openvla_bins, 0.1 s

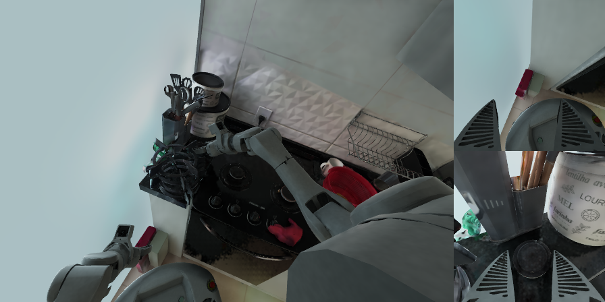R -130 -16 873, -66 6 74, 66 -41 63, 80. L -368 381 723, -22 31 92, 97 12 19, 119. Base. Head -26 48. Camera 662, 22 -68 -69

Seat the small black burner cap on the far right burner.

128 128 129 129 129 128 102 128 128 128 128 128 128 253 128 128 128 128 128
